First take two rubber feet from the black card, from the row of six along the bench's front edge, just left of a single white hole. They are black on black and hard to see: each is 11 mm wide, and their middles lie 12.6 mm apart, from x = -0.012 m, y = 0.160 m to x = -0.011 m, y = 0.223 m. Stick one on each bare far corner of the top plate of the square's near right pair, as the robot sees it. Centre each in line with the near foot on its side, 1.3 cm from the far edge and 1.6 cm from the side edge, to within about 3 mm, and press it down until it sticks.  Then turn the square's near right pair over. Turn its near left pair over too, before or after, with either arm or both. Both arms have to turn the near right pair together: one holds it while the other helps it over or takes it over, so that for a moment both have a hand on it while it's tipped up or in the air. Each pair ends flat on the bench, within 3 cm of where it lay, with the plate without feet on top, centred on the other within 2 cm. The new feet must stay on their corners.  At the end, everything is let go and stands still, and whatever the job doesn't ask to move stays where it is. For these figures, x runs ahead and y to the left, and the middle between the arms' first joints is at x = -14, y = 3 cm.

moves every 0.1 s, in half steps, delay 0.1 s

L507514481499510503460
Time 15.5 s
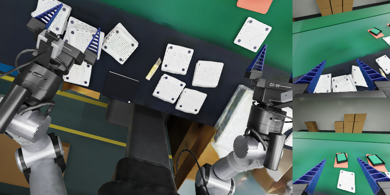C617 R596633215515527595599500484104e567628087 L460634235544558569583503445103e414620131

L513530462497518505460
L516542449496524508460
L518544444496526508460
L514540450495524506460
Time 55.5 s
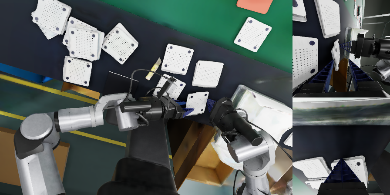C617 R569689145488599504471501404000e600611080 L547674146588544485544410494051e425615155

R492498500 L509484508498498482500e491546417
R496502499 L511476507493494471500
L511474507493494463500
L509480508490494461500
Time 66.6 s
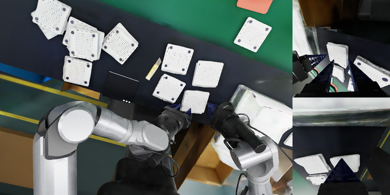C617 R568683143487599504471500404000e602610079 L542678143553584490417554514047e454592181

R447474525500508500500 L446484542501512502500
R452484519500506500500 L453490538501510504500
R450490520500506500500 L454494541501510504500
R444496522500508500500 L449498543501512504500
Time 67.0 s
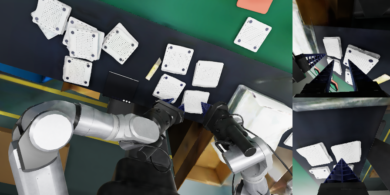C617 R558679148487599505464500407000e598613084 L533675150551585486418553522047e446582185

R448496520500506500500 L454502546503508503500
R457504516500506500500e489506533 L459506538501506502500
R462510514500506500500e492502530 L461510535501506504500e499454509
R468512512497504499500 L463512537501506504500e509454508
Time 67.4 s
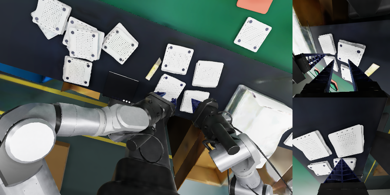C617 R549679151487599506461501408000e594616090 L525676157550585484419552526047e442574187

R472508511498504501500 L473508529503506501500
R481506506 L476508524503504503500
R490512503499504498500 L484510515
R493514504e505494511 L490512514
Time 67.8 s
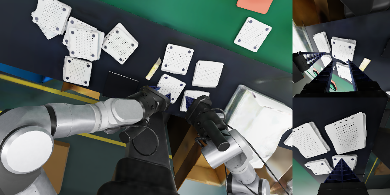C617 R543681153487599507458501409000e592617094 L520677162548586483419551530047e443568188

R492514502e508492512 L490514509501502502500
R498514501 L492514507
R498514501498504501500 L492512507500502500500
R496512501 L492512507500502500500
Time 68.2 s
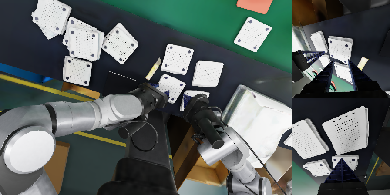C617 R541683154487599507458501409000e592617095 L519679163547586482420551532047e444568188

R496512501 L488514508499502503500
R497508499 L492510507
R499504498 L495506504
Re508494504 L496504499
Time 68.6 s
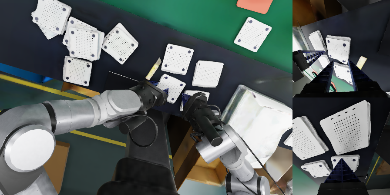C617 R540684154487599506457500410000e591617095 L518681165547586481420550533047e443569188

Re508494504 L496504499
R506502498 L496502499
R504502499
hold
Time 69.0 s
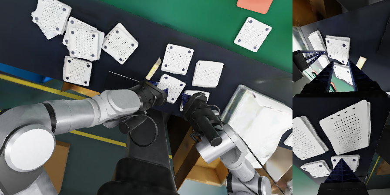C617 R540685154487599506457500410000e592617096 L518681165547586481420550533047e443569188

hold
hold
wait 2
R499506498 L501508497
R499512496499502498500 L503516495
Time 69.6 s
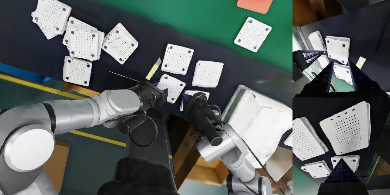C617 R541685154487599506456500410000e592617096 L518681164546587481420550532047e443570188

R500510494 L503514495
R496510495 L504512499
R497512499 L503512501
R497512499 L504510501
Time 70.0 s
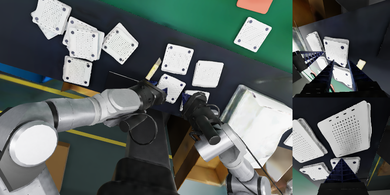C617 R541687154488599506455500410000e592617095 L518684164546587481420550532047e443572188

R497510499 L504508501
R497512499 L504510499
R497512499 L502510499
R497510499 L504506499
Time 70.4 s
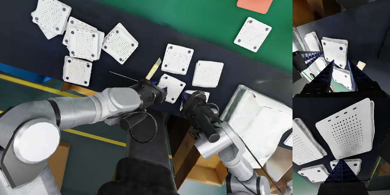C617 R541689154488599506455500411000e591617095 L518687164546587481420550532047e443574187

R496506499 L503504501
R497504499 L501506502
R497502499 L499506503
R497502499 L496506501
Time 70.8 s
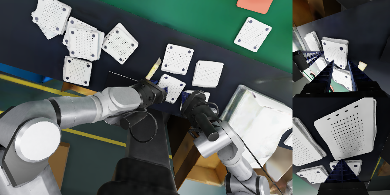C617 R541690154488599506456500410000e591618095 L519686164547586481420551532047e443574187

R497502499 L496506501
R497502499 L496506501
L496506501
L496506501
L496506501
L496506501
R494498500 L496504501
R490496501 L498502501
R487496504
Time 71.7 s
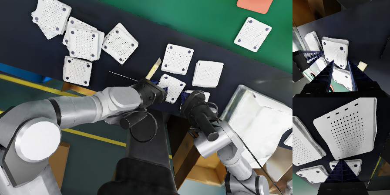C617 R540690154488599506456500410000e590618095 L519686164547586481420551532047e444574187

R488496508 L498504501
R490498507
R490498507
R488498508
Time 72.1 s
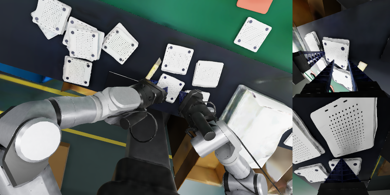C617 R538690155488599505456500410000e589619097 L519686164547586481420551532047e444574187

R486496509
R485494507
R487494506
R487494506
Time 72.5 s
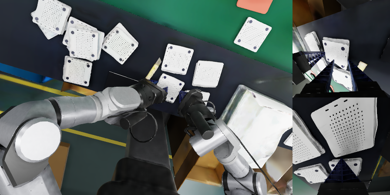C617 R538690155489599505455500411000e588619098 L519686164547586481420551532047e444574187

R487494506
R487494506
R487494506
R487494506
R487494506
R487494506 L501500497
R487494506 L503496497
R487494506 L503492497499500498500
R489494505 L505486496498500494500
R492496502 L507476496492502480500e467500496
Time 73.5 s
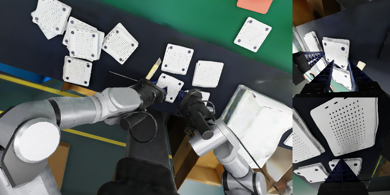C617 R537690155489599505455500410000e588619098 L518686164547587482420550532048e442574187

R494496502 L508470493486502469500e444512488
R494496502 L506470492485502465500
R494496502 L507468496484500463500
R494496502 L507466496484500463500
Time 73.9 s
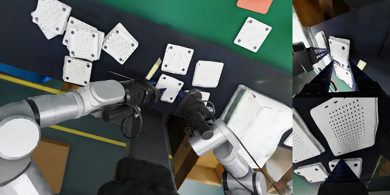C617 R537690155489599505455500411000e588619098 L517681164565571474434570527049e430578184

R494496502 L507466496485500465500
R494496502 L507468496485500465500
R492496502 L507468496485500465500e460556460
R492496502 L507472496487500464500e468562458
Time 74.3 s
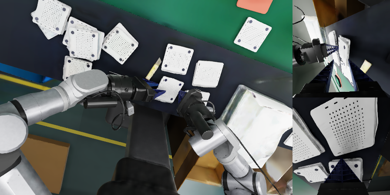C617 R537690155489599505455500411000e588619098 L517674164580550467453586519049e422586178

R493496504 L508476498487500464500
R493496504 L508482498485500467500
R493496504 L507482496485500467500
R493496504 L507486496485500467500e517574453
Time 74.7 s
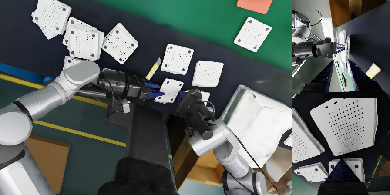C617 R537690155489599505455500410000e588619098 L518670164589529464474596511048e420596172

R493498504 L505490496485500467500e528580447
L504496501491496478500
R506502498 L502498506496498489500
R506504498 L504494501
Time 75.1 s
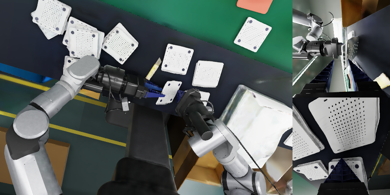C617 R536689156487599506456500410000e588619098 L519667163592507462494600503048e424608164

R506504498 L508496500e495512483
R506504498 L508510500507498515500e470492491
R504502499 L508522500511498528500
R505504496 L505520496514500531487
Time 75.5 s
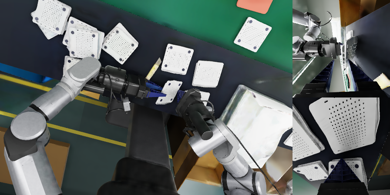C617 R536689156488599506456500410000e588619098 L520671163591518464483598506048e421607164

R507504496 L508518493513502529487
R505502496 L506508494508502518493
R504500499 L507506496507502517489e491486505
R504500499 L503514497508502520489e492484509
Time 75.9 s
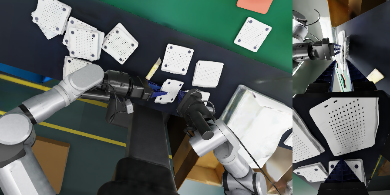C617 R537690155488599506456500410000e588619097 L520675162586537465465593513032e417600167

L506508500509500516494
R502498499 L504504499505502511500
L503504497507502515493
L503510501510502520493
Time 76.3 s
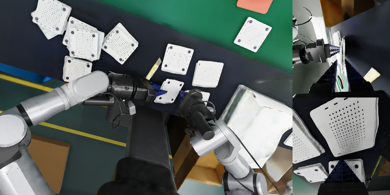C617 R538690155488599506456500410000e589619097 L521677162581549468454587517024e417596170

L506502498506502513500
L502502499504502505480
L496506501503502501481
L499504503500500500490
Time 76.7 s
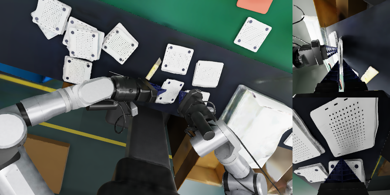C617 R538690155488599506456500410000e589619097 L521678162578554468450584520011e419593173

L499504503500500500490
L501502502500500500490
hold
hold
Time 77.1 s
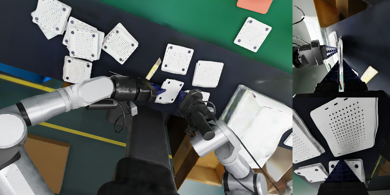C617 R538690155488599506456500410000e589619097 L521678162578554468450584520011e418592173

L483488507504500505490
L469472514505500509490
L459454517505500511490
L460444512506502513490
L467454508505502509490
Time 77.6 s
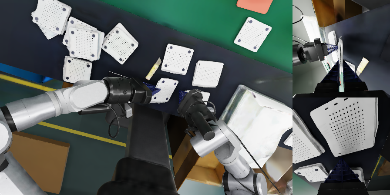C617 R538690155488599506456500410000e589619097 L512671165573562471442578522011e414580176

L471452507505502509491
L463448507506502513491
L469450510507502510491
L471454507505502509491
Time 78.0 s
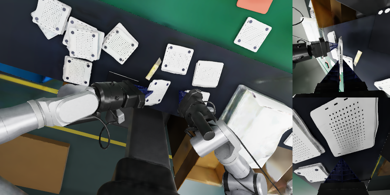C617 R538690155488599506456500410000e589619097 L505662167568568473436573525011e412565178

L467452508504502511491
R502502499 L481468506478474517490
R504502499 L497486499452446521491e504480501
R506500498 L503498495436432524490e505494503
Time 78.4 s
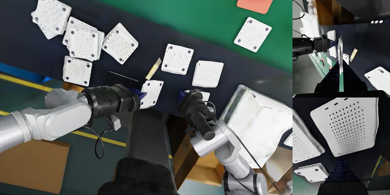C617 R538690155488599506456500410000e589619097 L501656169564572474427568508011e412555178

R506500498 L504496499429422526491
R506500498 L502498499429422528491
R505500496 L502498499432424530491
R506500498 L502498499428420531490
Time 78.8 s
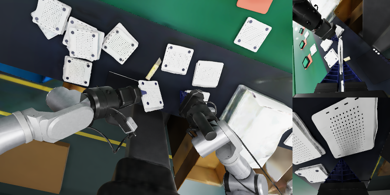C617 R539690155488599506456500410000e590618096 L501656168565572474431539439011e413554178

R506500498 L503498501423416530491
L503498501422412531490
L501498502428418531491
L502498499432424530490
